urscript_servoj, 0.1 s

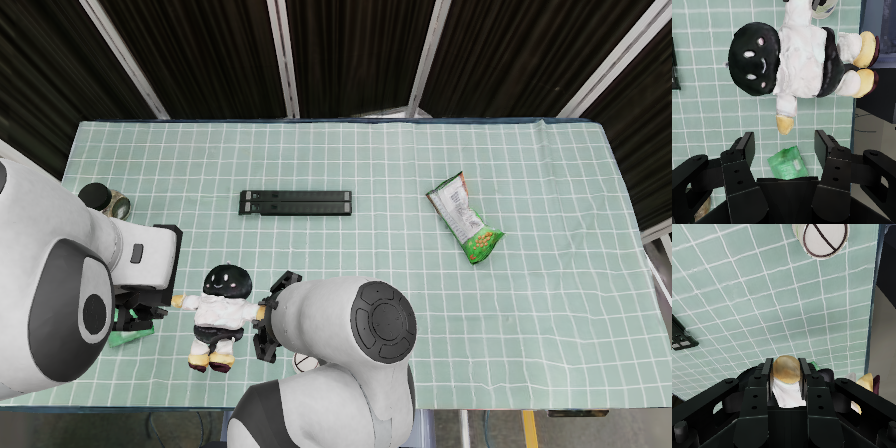R joints 85 -17 -39 -158 29 171 75, 329 102 215, 13 50 -86, -97 25 -1, 22. L joints 28 -38 -27 -155 -19 118 59, 351 247 274, 0 -1 -100, -100 -2 0, 53. Camera 239 -25 839, 37 2 -93, 3 -100 -1
servoj([1.4778, -0.3041, -0.6892, -2.7603, 0.5132, 2.9764, 1.3138]) # right
rq_move(188) # right
servoj([0.4934, -0.6606, -0.4762, -2.6974, -0.3299, 2.0666, 1.0366]) # left
rq_move(96) # left

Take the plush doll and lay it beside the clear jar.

servoj([1.4947, -0.2947, -0.7055, -2.7495, 0.5250, 2.9747, 1.3018]) # right
rq_move(254) # right
servoj([0.4934, -0.6606, -0.4762, -2.6973, -0.3298, 2.0666, 1.0327]) # left
